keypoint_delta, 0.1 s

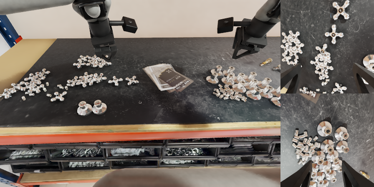R 349 250 461, 0 94 35, 28 -33 90, 45. L -118 248 458, 0 94 35, 27 34 -90, 78. Base. Camera 439, 0 71 70, 100 0 0

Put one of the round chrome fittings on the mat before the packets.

R500500500499502496501499504 L500500500500500500500500500 B509500500
